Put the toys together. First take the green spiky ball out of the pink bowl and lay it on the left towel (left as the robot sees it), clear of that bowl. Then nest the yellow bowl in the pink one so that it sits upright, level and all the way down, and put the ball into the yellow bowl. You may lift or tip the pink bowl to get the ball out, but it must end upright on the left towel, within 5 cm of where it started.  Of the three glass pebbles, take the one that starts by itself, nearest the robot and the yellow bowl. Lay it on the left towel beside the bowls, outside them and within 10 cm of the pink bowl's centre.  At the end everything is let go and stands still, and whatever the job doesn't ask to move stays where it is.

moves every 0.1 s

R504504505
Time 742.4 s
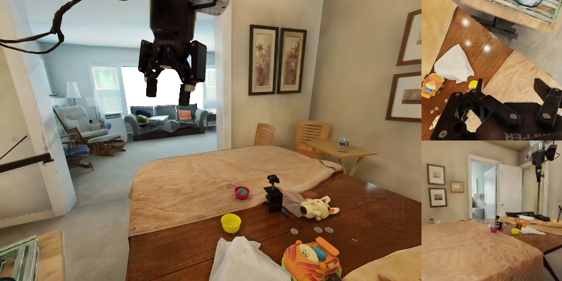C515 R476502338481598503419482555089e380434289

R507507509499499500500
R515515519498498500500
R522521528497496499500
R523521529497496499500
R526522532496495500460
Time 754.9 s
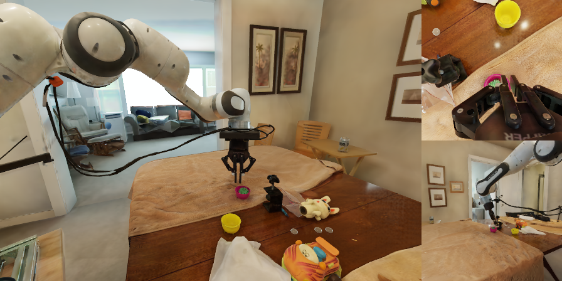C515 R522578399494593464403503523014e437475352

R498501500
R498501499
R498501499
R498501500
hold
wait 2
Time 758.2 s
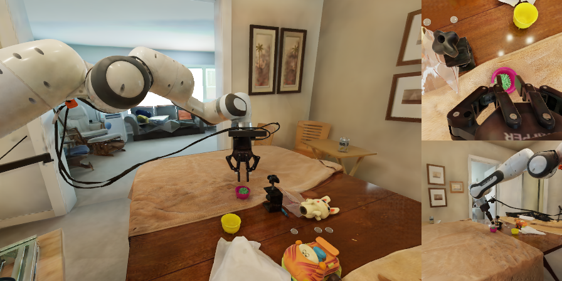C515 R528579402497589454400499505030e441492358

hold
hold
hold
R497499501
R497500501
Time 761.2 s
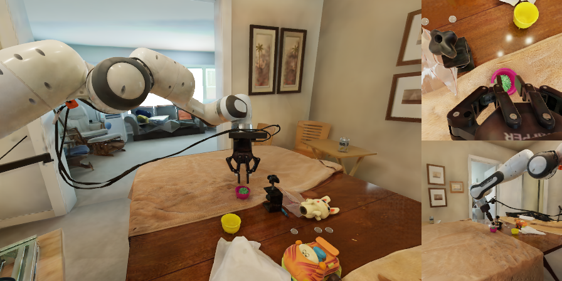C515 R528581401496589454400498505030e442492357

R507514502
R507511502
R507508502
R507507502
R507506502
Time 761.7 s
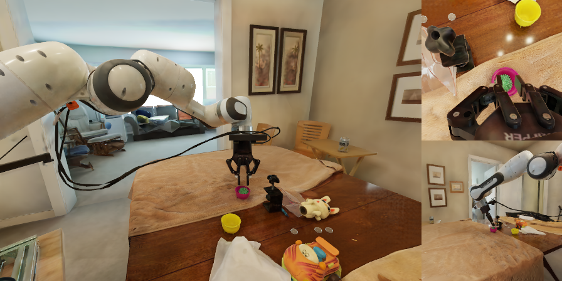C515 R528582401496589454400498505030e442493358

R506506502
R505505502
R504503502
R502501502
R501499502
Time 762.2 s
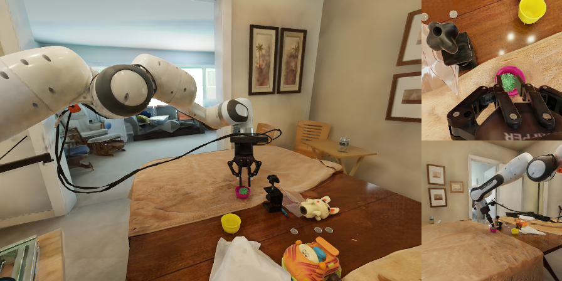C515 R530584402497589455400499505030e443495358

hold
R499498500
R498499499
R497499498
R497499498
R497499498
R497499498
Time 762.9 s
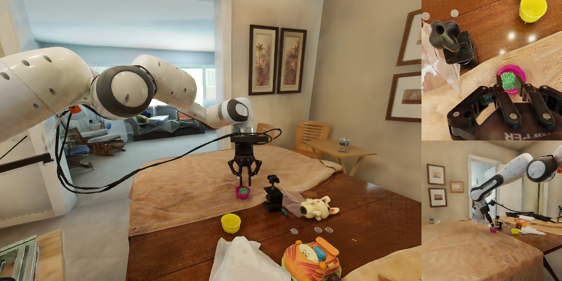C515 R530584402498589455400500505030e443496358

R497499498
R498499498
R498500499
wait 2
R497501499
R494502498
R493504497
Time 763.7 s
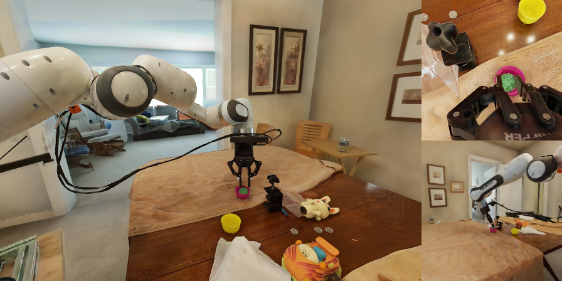C515 R529585401497589454400499505030e443496358

R493505498
R495506500
R497506502
R498507503
R498507504
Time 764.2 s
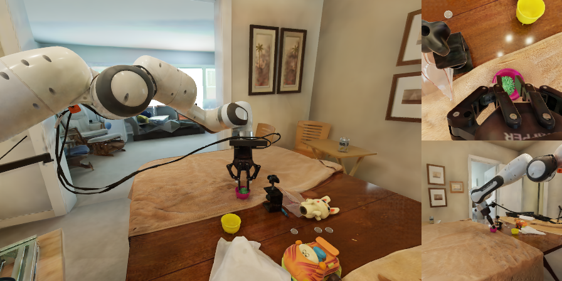C515 R528587400496588453400498506030e443496358

R499508504
R499509504
R499511505
R499512505
R500512505
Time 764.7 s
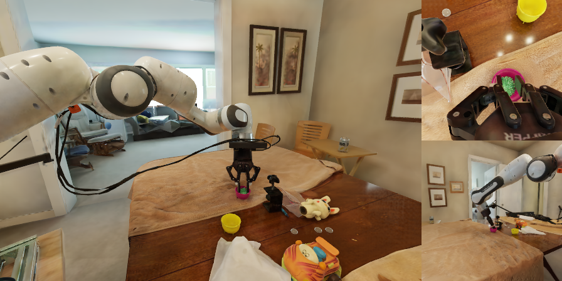C515 R528589400496588453400498506030e443496358

R500512505
R500511506
R500511506
R500511506502499499495
R500511506502499499495
R500511506
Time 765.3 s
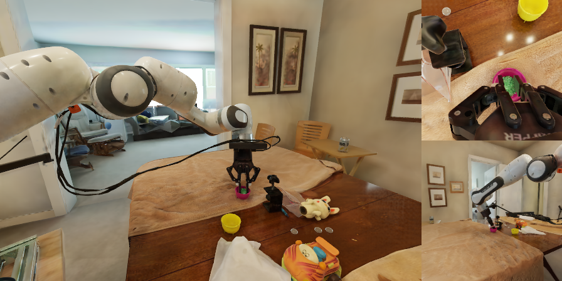C515 R528590400496589454400499506025e443496358

R499510505
R498509504
R498508504
R498508504
R498508504
R498508504
R498508504
R498508504501499500491
R498508504501499500491
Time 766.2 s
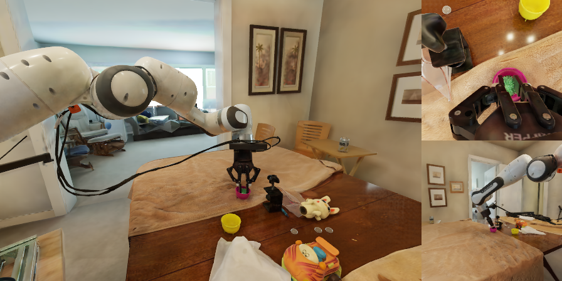C515 R529590400497589454400499506024e443496358

R498508504501499500493
R498508504501499500493
R498508504501499500493
R498508504
R498508504
R498508504
R498508504
R498508504
R498508504
R498508504
R498508505501499500514
R498509505
R498509505
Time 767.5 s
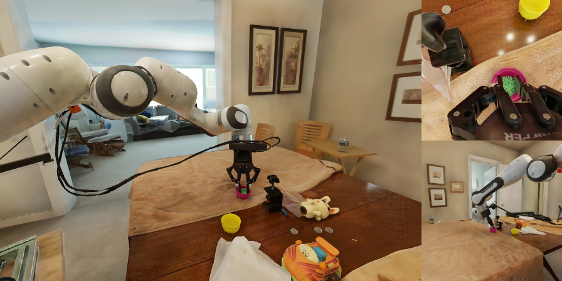C515 R528590400497589454400499505028e443496358

R498508505501499500496
R498508505
R498508505
R498508505501499500490
R498508505501499500492
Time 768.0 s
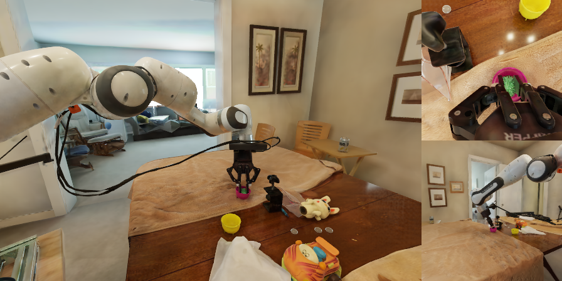C515 R529591400497589454400499505025e442495358

R498508505501499500492
R498508505501499500492
R498508505
R498508505
R498508505
R498508505
R498508505
R498508505
R498508505
R498508505
R498501505
R498494505
R498475505
R498456504
R487452499503497500490
R484458495503496501490
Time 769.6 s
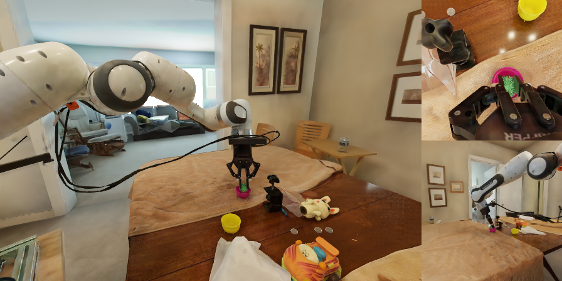C515 R528584402498590456400501505025e441491357

R471464487505493502490
R462470481507491502490
R452479476509488502490
R445484471511486502490
R440489468511485503490
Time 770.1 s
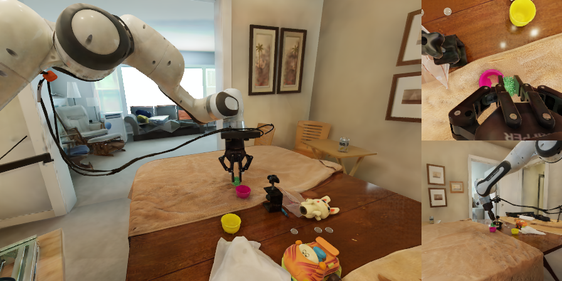C515 R520578400502594466400501496025e434470351

R447493468507488503490
R454504471506489503490
R466508479506490501490
R475510485507490500490
R481507488506491500490
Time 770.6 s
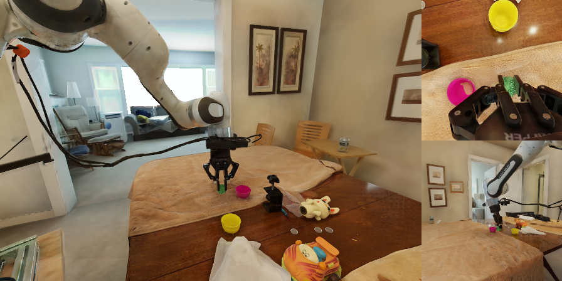C515 R506583393502596473401499487025e427457344

R488505491505492500490
R494502494504493500490
R498500497504494499490
R501498498503495499490
R502497499502496499490
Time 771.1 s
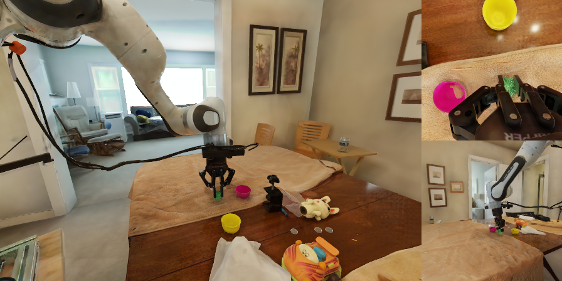C515 R503588391503597476401499483025e426456343

R502497500502496500490
R503497500502496500490
R504499501502496500490
R504498501501496499490
R504497501501496499490
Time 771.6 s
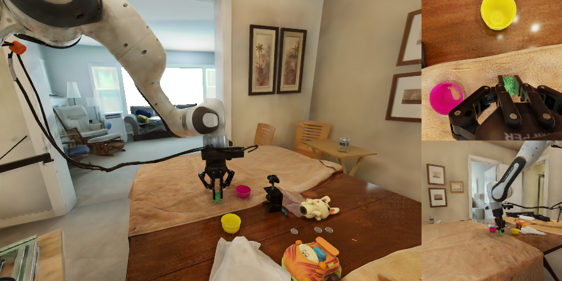C515 R502589391503597477402499483025e426456342

R505496502501496499490
R505495502501497499490
R506495502501497499490
R506495502501497499490
R505495501501497499490
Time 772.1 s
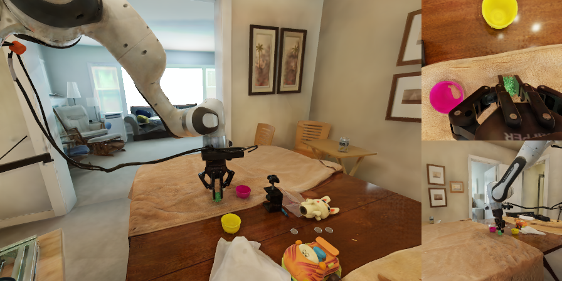C515 R503589391504597478402499482024e426456342

R504495500
R503495500
R501496500
R500497500
R499498500
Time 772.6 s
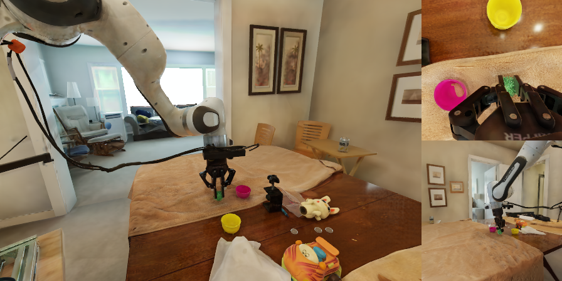C515 R504588391505598478402500480024e427456342

hold
hold
R499501498
R499501498
R499501498
R499501498
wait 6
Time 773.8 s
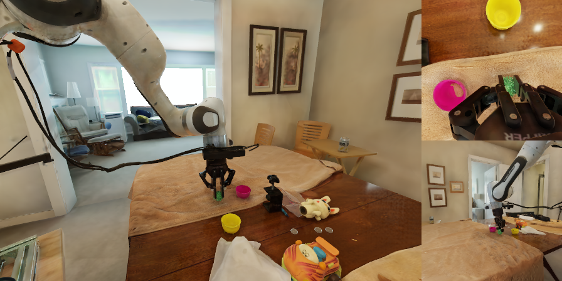C515 R504588391504597478402500480024e427455341

R500499500500500500526
R500499500500500500526
R500499500500500500525
R500499500500500500517
R500493500500500500508
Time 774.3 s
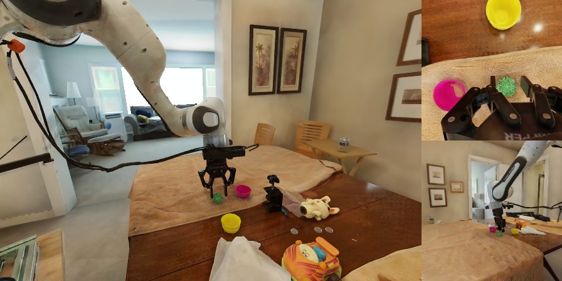C515 R504588391505597478402500480050e426455341

R500486500
R502476491501500501500
R504468481502500501500
R507474467505500502539
R507482457508500503539
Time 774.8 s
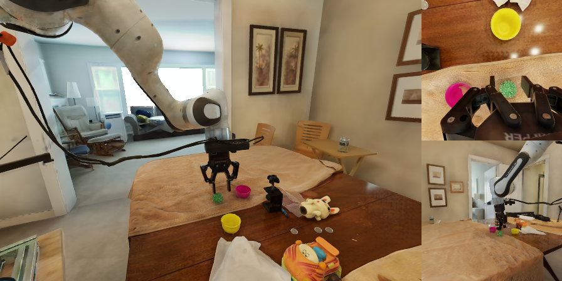C515 R507580386505598480402501479056e425452337

R506491452510500504537
R503498466510500503527
R503502469511500502519
R503505471512500502509
R504506470513500502500
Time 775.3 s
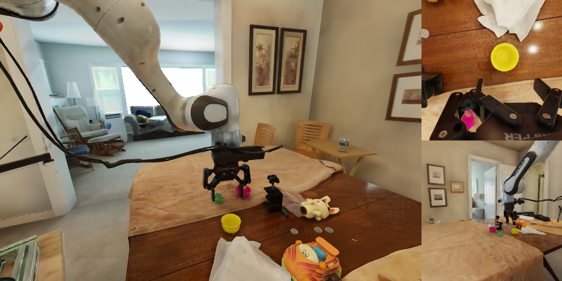C515 R510580370501599489402499479089e424447328

R503504478511501501500
R503509484509501501500
R501513492508501500500
R501516497507500500500
R501516500507500500500
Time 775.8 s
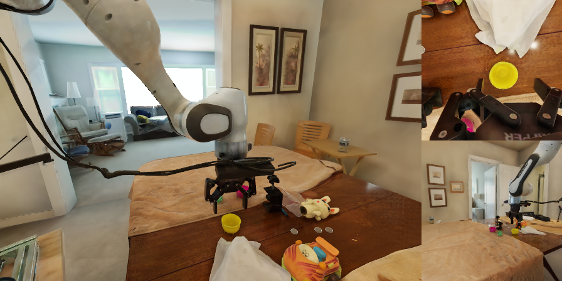C515 R511583361499600496402499479089e425446324

R502516503505500500500
R504516505505501500500
R504517507504501500500
R505515508504501500500
R505514508503501499500
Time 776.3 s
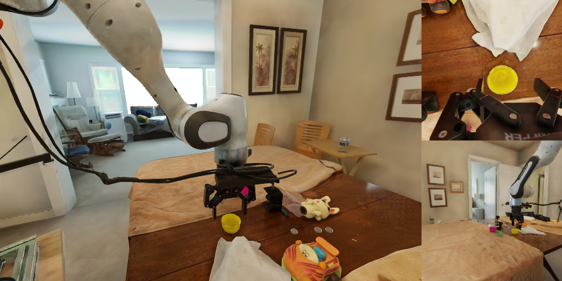C515 R510586360499600497402498479089e427447324

R505514508503501499500
R505514508503501499500
R505514508503501499500
R505512508503501499500
R505510507503501500500
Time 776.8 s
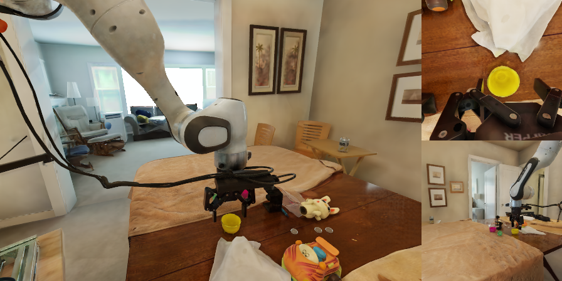C515 R510589360499600497402499479089e428448324

R505508507503501500500
R505506507503501499500
R506506507503501499500
R506506507503501499500
R504506506
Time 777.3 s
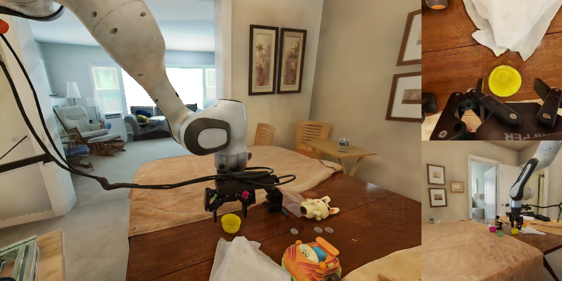C515 R511590361500600499402499479089e428449325

R504505505
R503502503
R503500502
R503499501
R502499501
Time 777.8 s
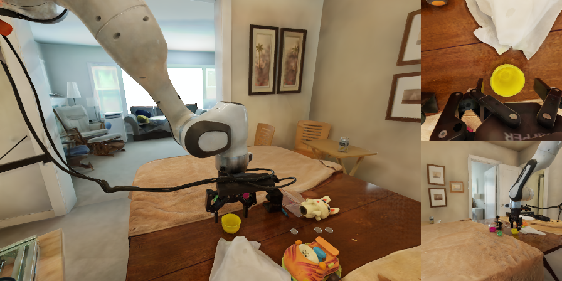C515 R512591362500600500402500480089e429449325

R500499500
hold
hold
hold
R499500499500500501460
R499500499500500501460
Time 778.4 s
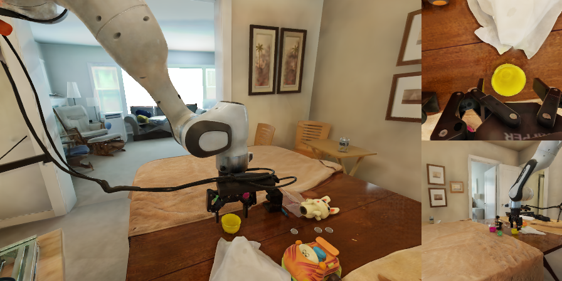C515 R512591362500600500402500480082e429449325

R499500499500500501460
R499500499500500501460
R499500500500500501460
R498500500500500501460
R498494500500500501460
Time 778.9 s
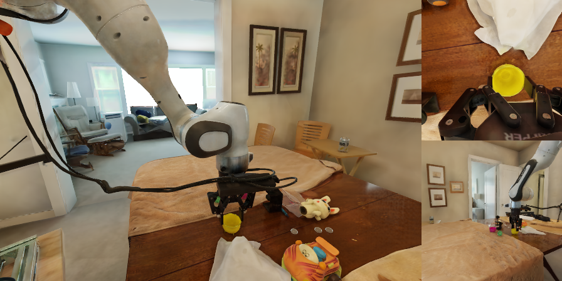C515 R512591362500600500402500480059e429449325

R498487500500500501460
R500470503
R501454505
R505450517500498499490
R508452527
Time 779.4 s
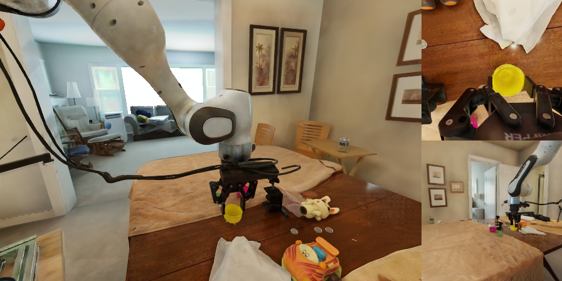C515 R514582365499600501402499479059e427448324

R510460534499497499490
R512474540
R515485542498498499490
R519494544
R517501532
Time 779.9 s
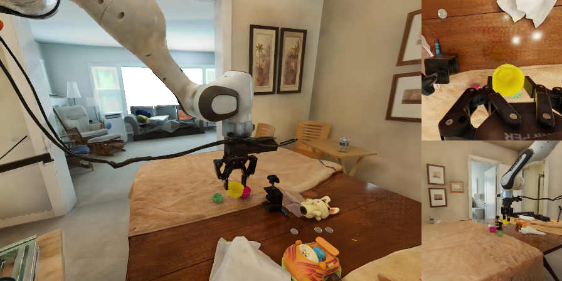C515 R517572380499600503403500474059e427448327

R519504533497500499490
R520505535497500499490
R522503540497499499490
R523503542497499499490
R522504540497500499490
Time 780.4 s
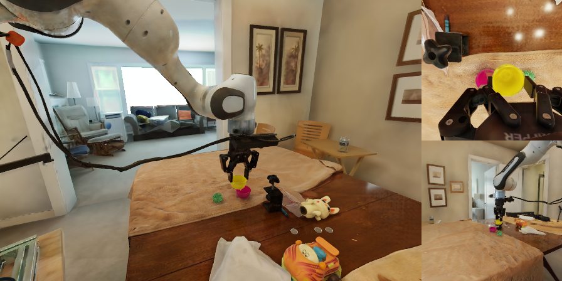C515 R522572394498600503404499471059e432455333

R520505532496501498490
R518507526496501498490
R516507521496501498490
R513505513496501498490
R510505508496501498490
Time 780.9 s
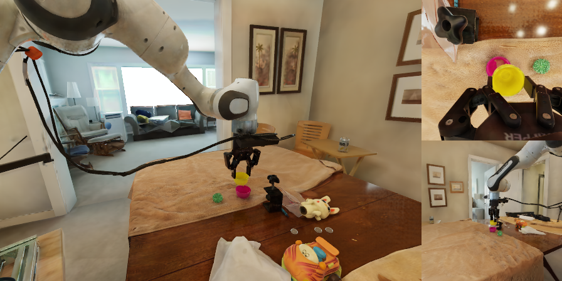C515 R526575403497600503405498470059e437462338

R508505504496502498490
R506506501496502498490
R505507500496502497490
R504508499496502497490
R504508499497501497490
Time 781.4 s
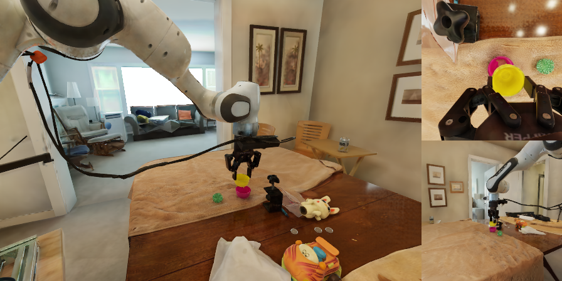C515 R527577404497600503405498470059e438464339

R505508500497501497490
R506508500497501497490
R506508500497501496490
R506508501497501496490
R507506501498501496490
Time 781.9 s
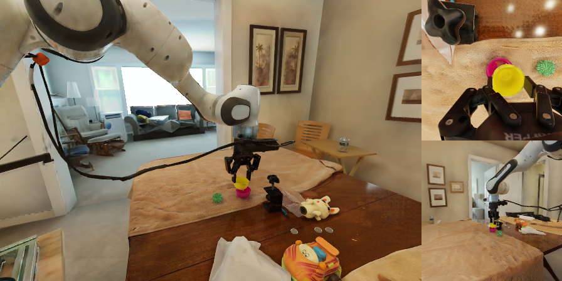C515 R526580403495600502405496470059e439465340

R507504501498501495490
R508502501498501495490
R507501501498501495490
R507501501498501495490
R507501501498501495490
